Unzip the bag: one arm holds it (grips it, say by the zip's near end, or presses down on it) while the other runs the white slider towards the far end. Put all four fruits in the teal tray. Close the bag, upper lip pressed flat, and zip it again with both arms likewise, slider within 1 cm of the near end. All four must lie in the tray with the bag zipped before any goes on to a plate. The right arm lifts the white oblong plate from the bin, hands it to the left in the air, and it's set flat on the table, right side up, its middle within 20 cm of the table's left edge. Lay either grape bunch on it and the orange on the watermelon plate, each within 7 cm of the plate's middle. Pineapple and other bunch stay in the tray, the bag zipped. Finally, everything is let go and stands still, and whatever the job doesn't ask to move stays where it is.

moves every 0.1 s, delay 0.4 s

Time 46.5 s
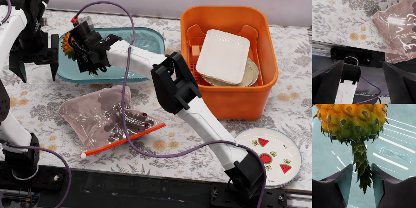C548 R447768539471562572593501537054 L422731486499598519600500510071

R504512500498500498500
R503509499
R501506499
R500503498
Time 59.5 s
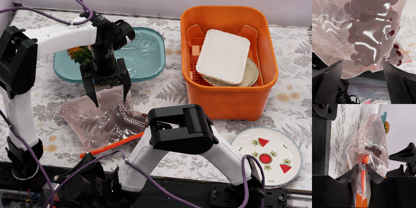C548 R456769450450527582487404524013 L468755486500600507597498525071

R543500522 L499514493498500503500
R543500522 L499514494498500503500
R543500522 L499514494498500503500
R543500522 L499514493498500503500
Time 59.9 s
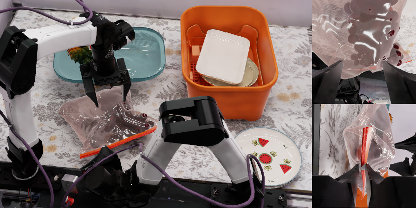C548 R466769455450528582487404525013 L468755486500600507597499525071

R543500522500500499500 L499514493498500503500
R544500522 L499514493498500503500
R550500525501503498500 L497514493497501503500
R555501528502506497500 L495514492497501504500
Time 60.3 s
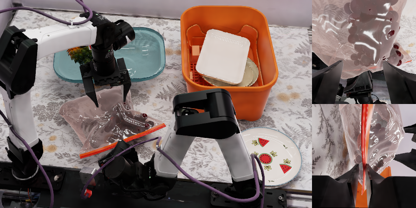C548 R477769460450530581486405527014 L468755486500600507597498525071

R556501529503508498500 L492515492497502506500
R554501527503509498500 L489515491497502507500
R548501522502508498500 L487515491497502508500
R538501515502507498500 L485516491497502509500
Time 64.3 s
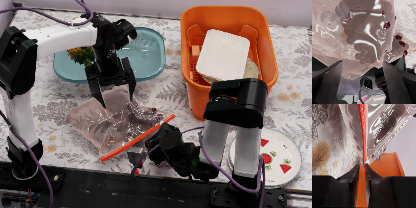C548 R508769477455533583483406529012 L473755486508599506596490526070

R508502507498499494500 L481515496499501511500
R507502506498499494500 L481515496499501511500
R506502505498499495500 L481515496499501511500
R505502505498499495500 L481515496499501511500
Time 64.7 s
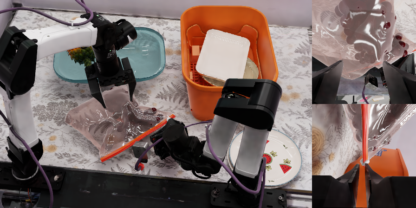C548 R512769480458537583479407531012 L473755486508599506596490526070

R506502505498499495500 L481515496499501511500
R506502505498499495500 L481515496499501511500
R505502504498500495500 L481515496499501511500
R505502503499500496500 L481515496499501511500
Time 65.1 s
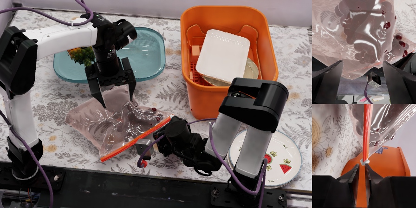C548 R514769481460539583477408532012 L473755486508599506596490526070

R505502503499501496500 L481515495499501511500
R505502503499501496500 L481515495499501511500
R505502503499501496500 L481515495499501511500
R505502503500501496500 L480515496499500511500
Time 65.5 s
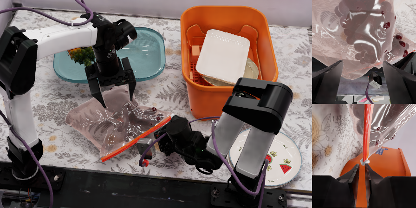C548 R514769482459540582475409532012 L473755486508599506596490526070

R505502503500502497500 L480515496499500511500
R504501502500502497500 L480514496499500511500
R504501502500502498500 L481514495499501511500
R504501502 L481514495499501511500
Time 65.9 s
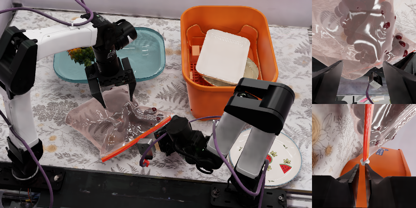C548 R514770482459541581474409533012 L474755486508599506596490526070

R504501502 L480514495499501511500
R504501501 L480514496499500511500
R504501501 L480514496499500512500
R503501501 L480514495499501512500
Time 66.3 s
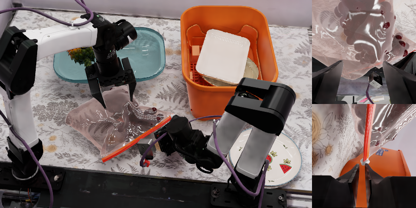C548 R514770482459542581473410533012 L474755486508599506596490526070

R503501501 L480514495499501511500
R503501501 L480514496499500512500
R503500500 L480514496499500512500
R503500500 L480514495499500512500
R503501500 L479514496499500512500
R503501500 L479514496499500512500
R503501500 L479514496499500512500
R503500500 L479514496498500512500
R503500500500502500517 L481506496499500512500
R503500500500502500517 L483499496499500512500
R500500499500500500513 L485494496499501512500
R483495496500493506500 L485492497499500511500
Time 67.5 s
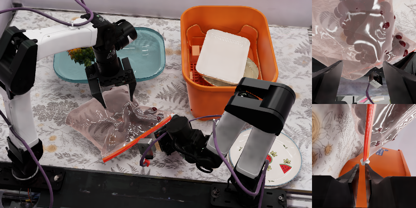C548 R514770482460542581472410533012 L474755486509599506596490526070

R475491496500491509500 L487491497499500510500
R476491497500491509500 L488489497499500508500
R477491497500491509500 L491487497499500507500
R479491498501493508500 L495486497499500504500
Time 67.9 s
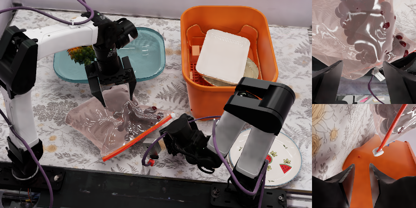C548 R521772483472545585468412536028 L473754486506600506596493525070

R484492499501495506500 L499485497
R489495500501496504500 L501485497
R493497501500498502500 L501488497
R497498502 L501492497
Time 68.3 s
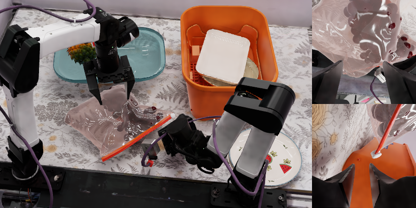C548 R519771483467544584470411534028 L471752486499600505597500526070

L501494497
R501499502 L502494497
R501499502 L502494498
R502500501 L502495498
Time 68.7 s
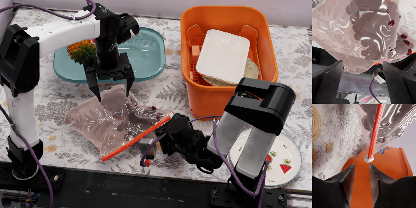C548 R515770482461542582473410533028 L470750486498600505597500526070

R503501501 L502497498
R504502500 L501499499
R503501501
R502500500
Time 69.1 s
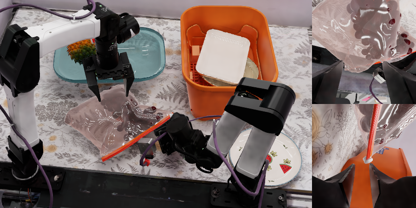C548 R515770483461541582473409533028 L471749486498600505597500525070

R502500501
hold
R502499501
hold
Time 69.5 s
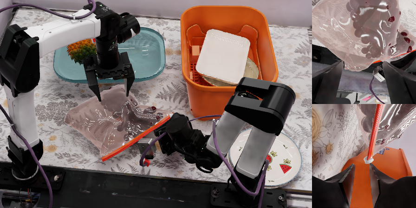C548 R515770482461543582472410534028 L471748486498600505597501525070

R507493490 L490500511498493499494
R514487480 L481501523497486498494
R515488479 L481501522496486498500
R509498475501500500505 L476502527495483497494
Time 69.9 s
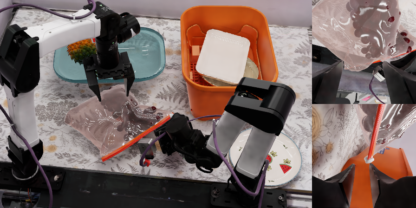C548 R515770483462543582472410533028 L471748486498600505597501525070

R505515475500501497505 L477502525494483496494
R504522478499500495500 L483501519494486496495
R497513480502501500505 L479502523493483496493
R490501481505503507505 L479503524493481495494
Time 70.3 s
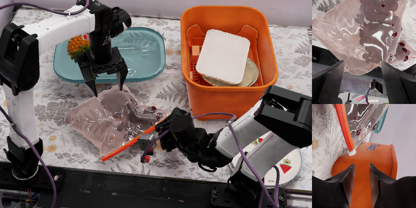C548 R515759479457533584482406527029 L465749493498600503592501538064

R479497476508502510508 L480511522493482495493
R473492475509501512505 L480519521493483495500
R470484478510503516508 L489531512495490496500
R469477480509503520505 L496539506497495496500
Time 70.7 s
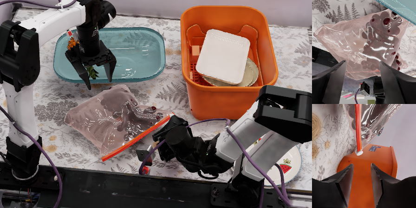C548 R512763472456534583476406526036 L458750500500600499585501553054

R478480486507504517500 L500535501498498496500
R491486493504504513500 L502532502499499496500
R499490499502504508500 L503528504501499496500
R502495501501502505500 L503529503501499496500
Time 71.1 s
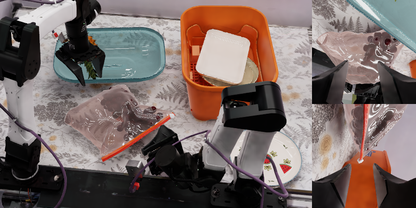C548 R502763463452525584480404517044 L452756505501600494577503564052

L502525501500499497500
L504521499500499497500
L505520494498499498500
R501502499 L507520490498500498500
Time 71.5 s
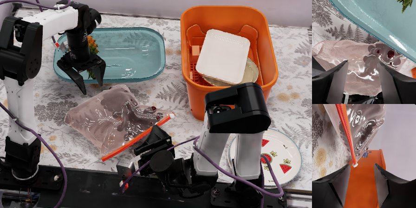C548 R499760462453518586490402515044 L452764505502600494577503564052

R502502499 L507519487496500498500
R502502499 L508519484496501498500
R501502499 L509519480495501499500
R501502499 L509520477494501499500
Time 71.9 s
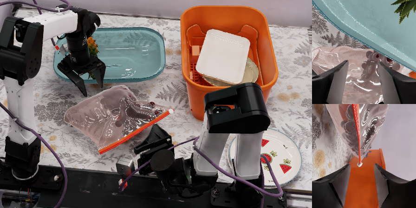C548 R499759462452516586493401514044 L452767508503600498575499566051

R502502500 L509520477493502499500
R502502500 L508520478492502499500
R502501500 L507519478492503499500
R502501500 L507519478492503499500
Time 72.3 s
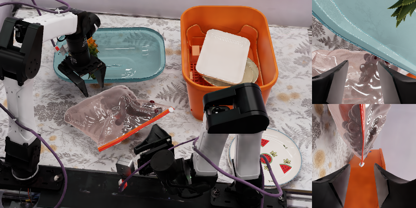C548 R499759462452516586493401514044 L453767508503600500574497567051

L507519478491503499500
L507519477491503499500
L507519477491503499500
L507519477491503499500
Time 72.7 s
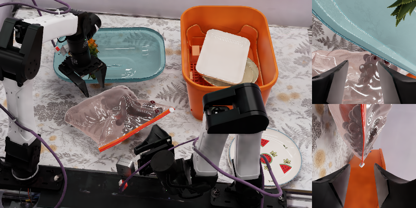C548 R499760462452516586492401514044 L453767508503600501574497567051

L507519477491503499500
L507519477491503499500
L506519477491503499500
L506519477491503499500
L506519477491503499500
L500500500500500500500
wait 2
L502501499
L502501500
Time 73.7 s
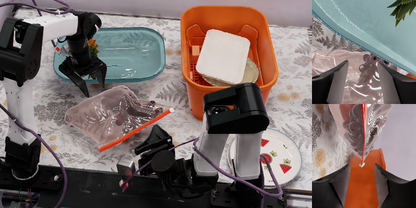C548 R500760462452516586492401514044 L453767508503600501574497567051

L502501500
hold
hold
hold
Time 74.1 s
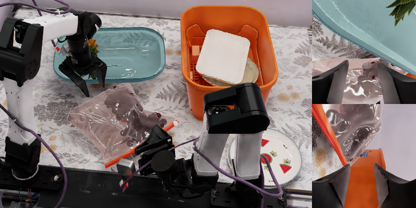C548 R500760462452516586492401514044 L453767509503600501574497567051

hold
hold
L499504495498502500500
L499507493496504501500
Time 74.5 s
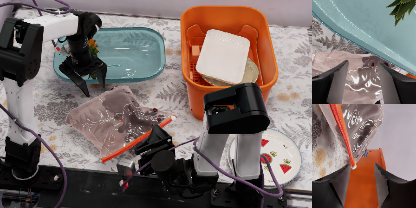C548 R500760462452517586492401514044 L453767508503600501574497567051

L499507492495504501500
L500508490495505500500
L501506490496505500500
L501504491498504500500
L502504489498504500500
L502504488498503500500
L501505488498503500500
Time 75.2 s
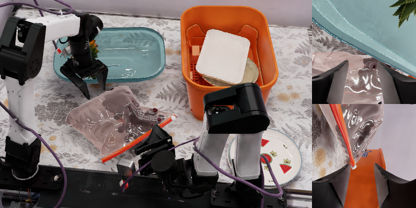C548 R500760462452517586492401514044 L454769507503600498575499566051

L501503489498502500500
L500502491
L500501492
L499501493
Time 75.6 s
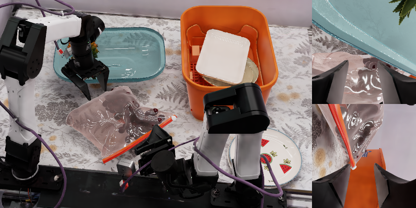C548 R500760462452517586492401514044 L455770506502600497576500565051

L499501493
L500500493
L500498496
L501497498
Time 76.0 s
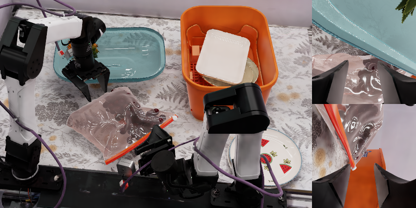C548 R500760462452517586492401514044 L455770506502600497576500564051

L501496499
L501496500
L501496500
L500497500
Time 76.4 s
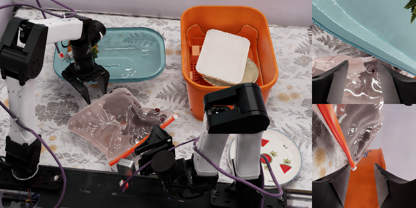C548 R500760462452517586492401514044 L454771504502600495577502564051

hold
hold
hold
R500504506500497500500
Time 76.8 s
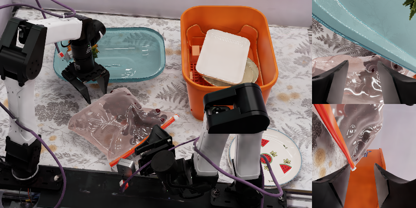C548 R500760462452517586492401514044 L455770504503600496577500564051

R500508513500494500500
R496507517500494500500
R489503519500496501500
R481495516500496504500
R477494516500497505500
R479488512501498505500
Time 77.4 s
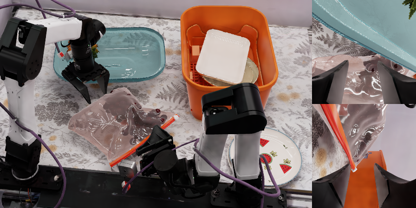C548 R501763465450519585487402514044 L455770504503600496577500564051

R480482509501498506500
R481476505501497507500 L503499498
R482471505501498507500 L504499498
R486468505502499507500 L503500499
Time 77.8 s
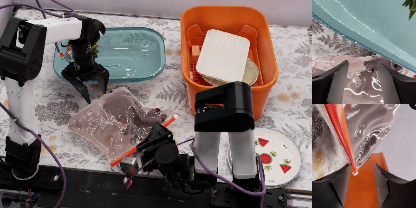C548 R500763468451519585486402514044 L454770504501600497577501564051

R486467506503499506500 L503500499
R484462508504499507500 L502500499
R483458509506500507500 L502500499
R481454511506500508500 L502500499
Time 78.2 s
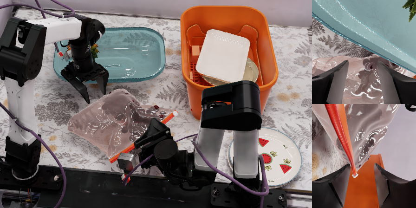C548 R498758468448518584488402513045 L454770504502600497577501564051

R480453512506499508500 L502500499
R480452514506499507500 L502500499
R480454515506499506500
R480458516506499505500
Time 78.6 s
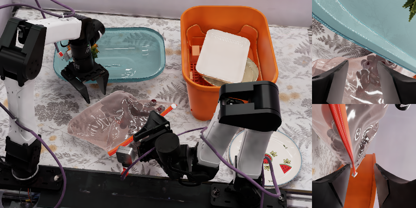C548 R496749469448512585491401509045 L454770504502600497577500564051

R479459517506499505500 L497501502
R479459518506499505500 L497501503
R478458518506499505500 L497501503
R486458510505499505500 L497501503
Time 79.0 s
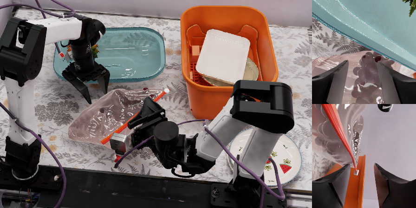C548 R492739473448506585495400504045 L455770503504600495577500564051

R494459503503499505500 L497501504
R506460492502499503500 L498501504
R512460486 L498501503
R515476483499499500495 L498501503
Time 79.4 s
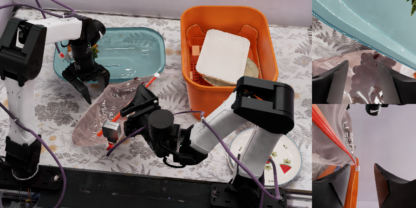C548 R488730476448501585497400500045 L455770503504600495577500564051

R516492484498501498495 L498501503
R516514489497502496495 L498501503
R516529492497503495490 L499500503
R516536495496503495495 L499500503
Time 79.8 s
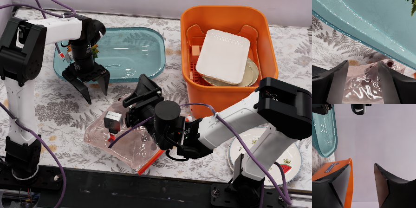C548 R492720473445497584502400498044 L455770503504600495577500564051

R511524497497503498490 L499500503
R509514498498503501490 L500500502
R508510498498502503495 L500500502
R509512498498502503490
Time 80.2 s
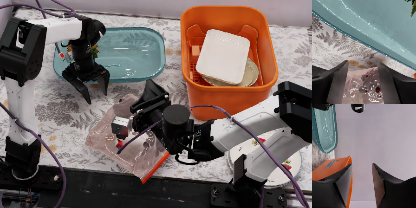C548 R496725469445502583496400500033 L455770503503600495577501564051

R508510498498502504490 L501500502
R507506499498502505495
R506504499498502505491
R506505499498503505492
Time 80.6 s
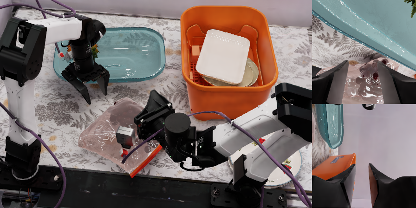C548 R498731468445505584493400502022 L455770503503600495577501564051

R507505499499502505495
R506504499499502505495
R504502501499502504495
R502499501499502504495
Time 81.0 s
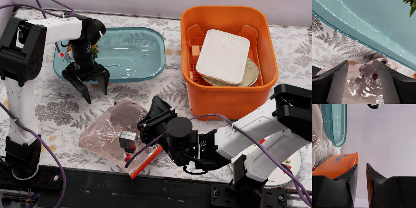C548 R500733467445506584493400502009 L455770504503600495577501564051

R501498501499502504500
R501498501499502504500
R501498501499502504500
R501498501499502504500
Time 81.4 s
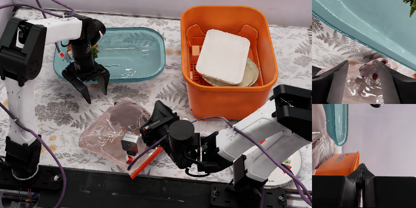C548 R501734467445506584493400503000 L455770504503600495577501564051

R500499501499502503500
hold
hold
R499497500
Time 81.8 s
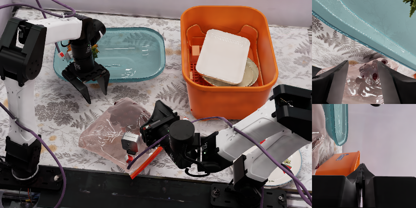C548 R501734467446505584496400503000 L455770504503600495577501564051

R499497500
R499497500
R504502492499500499522 L499486500
R508507485498501498522 L499471501
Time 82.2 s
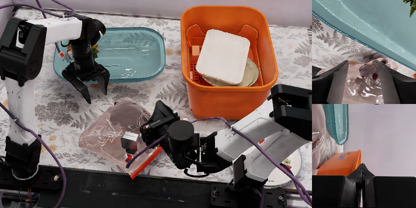C548 R501734467447505585497400504000 L455770504503600495577501564051

R510509484497501498520 L499466501
R516517483496504495525 L501461490499501501500
R521523483496506493524 L502461476498502502500
R520523486497505492517 L501466474498502502500
R517519493498505492500 L507466467500502502512
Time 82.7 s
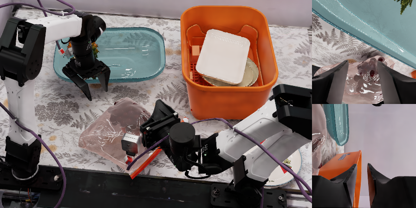C548 R501734462446505584500400506025 L456764507504600498577498564051

R515515502500505493500 L511468462501501502512
R511513503500504493500 L514471458501501503510
R508510502501502494500 L518473457502501503509
R507510502501502494500 L520476459502500503508
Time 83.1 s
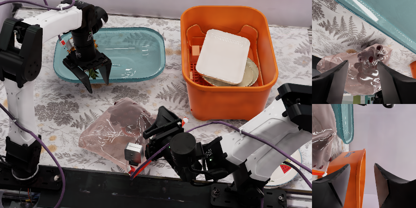C548 R504736457447508584500400510045 L458757503504600497579499561054

R506509501501501494500 L519479464502498503506
R506508501501501495500 L524483467503498503500
R504507501501500495500 L526487470503497503500
R503504501 L527489472503498502500
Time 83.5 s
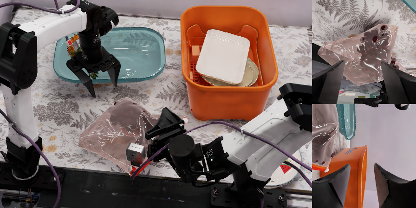C548 R505737458449509586498401510045 L465750491501600498582500557070

L530494474503498502500
L531500476502497504500
L532505478502497505500
L525511482501497505500
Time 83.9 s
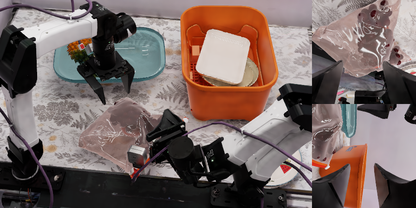C548 R507740458450511586494401509045 L476746481501600502584498554070

L516515487501497504500
L506511494501496503500
L503513498502497502500
L501517499501497502500
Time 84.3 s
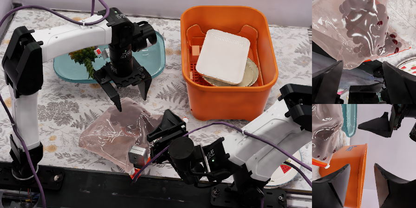C548 R507740458450511586494401509045 L486747474499600503585499552070

L500520498
L498521497
L498519497
L498518497
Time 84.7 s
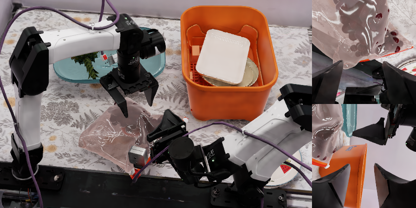C548 R507740458450511586493401509045 L488749473498600504584500554070

L498518497
L497518497
L497515497
L497515497
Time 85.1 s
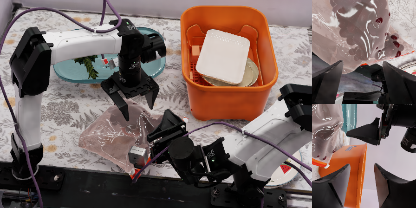C548 R507740458450511586493401509045 L488753473498600503584500555070

L497514497
L497514497
L497514497
L497514497
